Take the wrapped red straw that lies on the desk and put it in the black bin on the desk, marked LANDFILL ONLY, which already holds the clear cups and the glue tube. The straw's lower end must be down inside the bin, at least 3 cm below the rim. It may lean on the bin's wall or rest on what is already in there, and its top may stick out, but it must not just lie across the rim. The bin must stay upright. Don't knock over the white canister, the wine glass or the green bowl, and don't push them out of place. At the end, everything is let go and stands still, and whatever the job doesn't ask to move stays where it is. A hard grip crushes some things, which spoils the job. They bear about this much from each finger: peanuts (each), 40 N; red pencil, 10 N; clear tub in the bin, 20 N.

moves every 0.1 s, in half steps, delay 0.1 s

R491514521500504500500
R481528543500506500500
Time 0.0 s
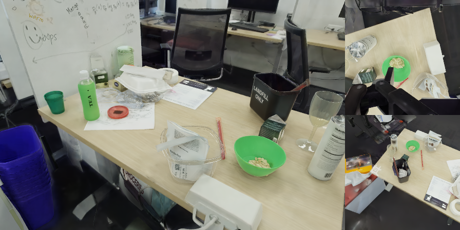C532 R583510333502600499419500442091e661452245

R468546573500512500500
R458562598500516500500
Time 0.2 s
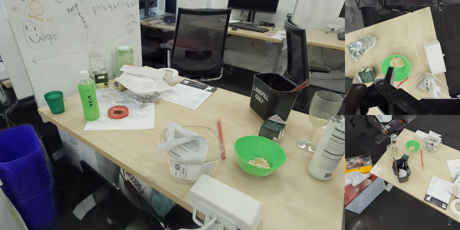C532 R582512335501600499418500442091e660451246

R451578622500522500500
R446586638499528498500
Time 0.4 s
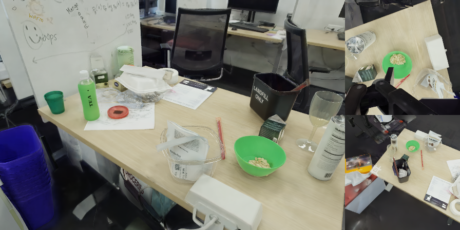C532 R578518343500600499416500446091e654448252

R441592649500532497500
R435594655500534497500
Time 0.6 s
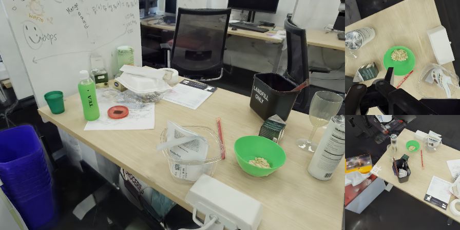C532 R575524350500600499413500451091e650446257

R434600656500536497460
R437604657500538497460
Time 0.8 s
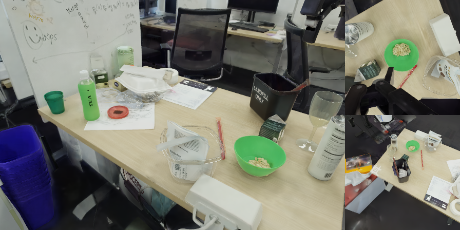C532 R571531359500600499409499458090e643443266

R437610654500540497460
R439616650502540496460
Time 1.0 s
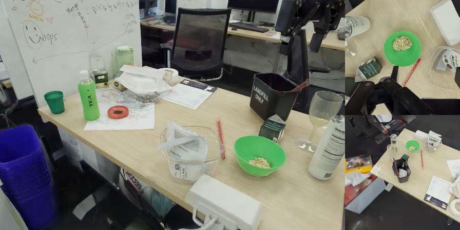C532 R566540369500600499406499467073e635443276

R441622646502538496466
R442628641503538498476
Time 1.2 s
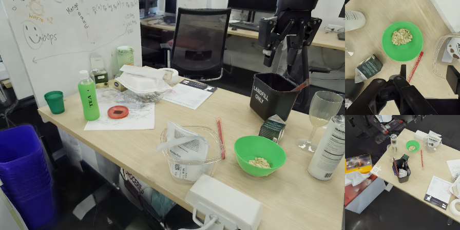C532 R561551380500600498402500478048e627445289

R448636634503538498487
R450642628503536498500
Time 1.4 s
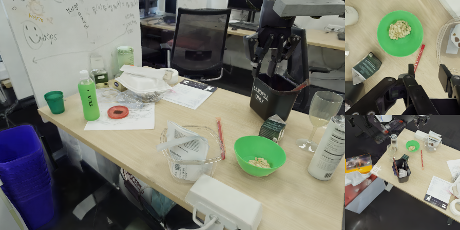C532 R558558386500600498401500485036e622447296

R457646616503534498500
R458648608503532498500
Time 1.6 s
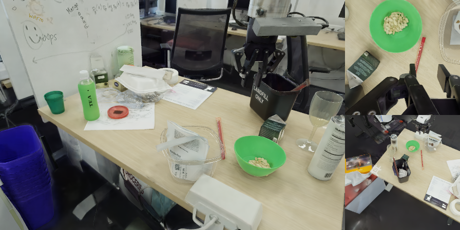C532 R555569394500600498400500494035e616452305

R465642593503528498500
R468638583504524499500
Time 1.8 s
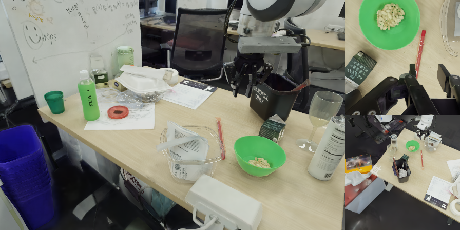C532 R552584401500600498400501503035e609459315

R471626570503518500500
R474618560503514500500
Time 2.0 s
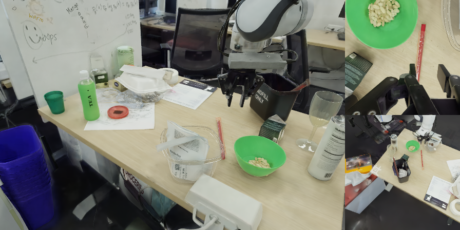C532 R551592404501600498400501507035e606464319

R478606549503510500500
R481598543503506500500
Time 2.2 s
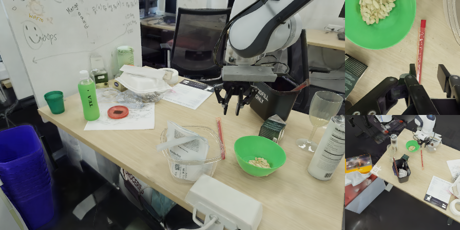C532 R550601406501600498400501509035e603470324

R484586536
R486578532
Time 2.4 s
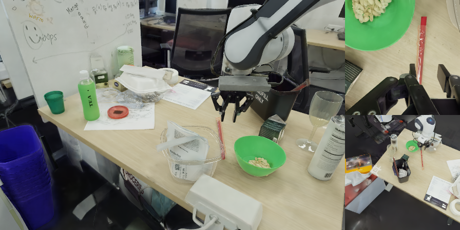C532 R550608408502600498401502510035e601474327

R486566529504504502500
R488556525504504502500
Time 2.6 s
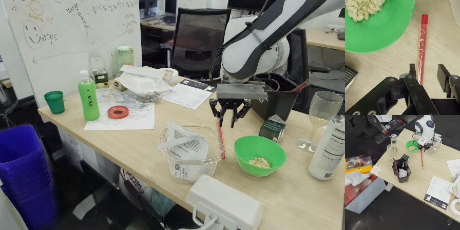C532 R549614409502600498401502510035e600478330

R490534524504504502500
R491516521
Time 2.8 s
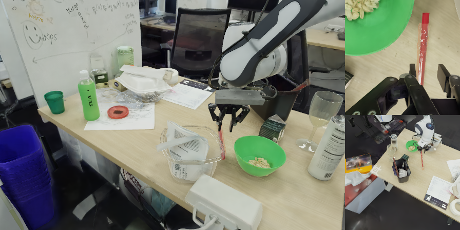C532 R549619409502600498401502510035e599481331

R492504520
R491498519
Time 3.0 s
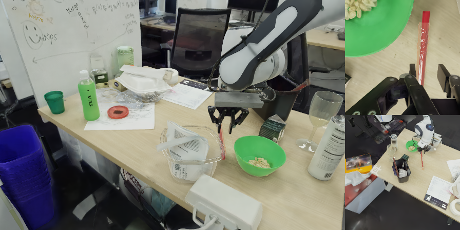C532 R549620409502600498401502510035e598482332

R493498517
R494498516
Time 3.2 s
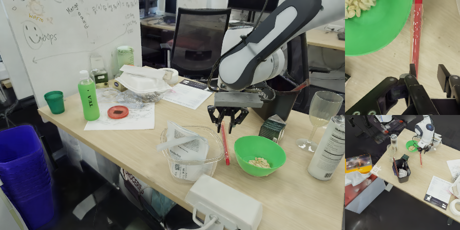C532 R549620410501600499401502510035e598482332

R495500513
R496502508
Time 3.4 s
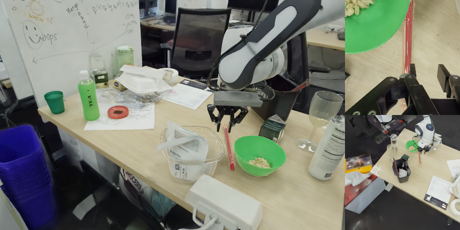C532 R548620411501600499401501511035e598483332

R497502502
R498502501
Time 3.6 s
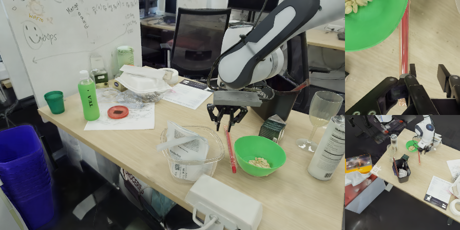C532 R548620412501600500401501512035e598483332

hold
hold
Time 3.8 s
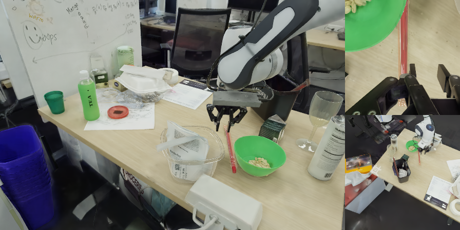C532 R548620412501600500401501512035e598483332

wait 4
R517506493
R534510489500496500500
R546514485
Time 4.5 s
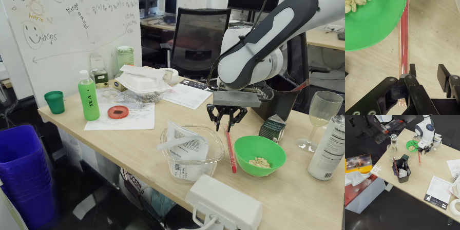C532 R548620412501600500401501512035e598483332

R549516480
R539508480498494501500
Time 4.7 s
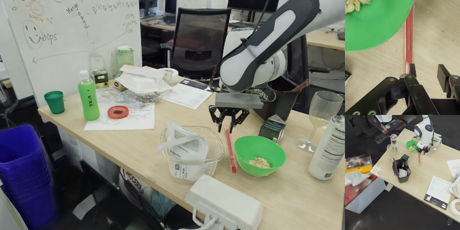C532 R551622412501600500401501512035e598483332

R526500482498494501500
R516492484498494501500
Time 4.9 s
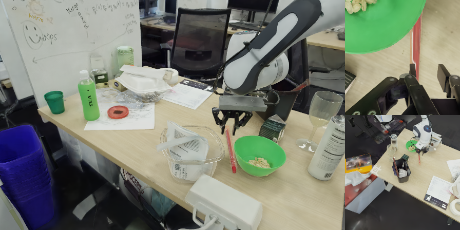C532 R553624412501600500401501512035e598483333

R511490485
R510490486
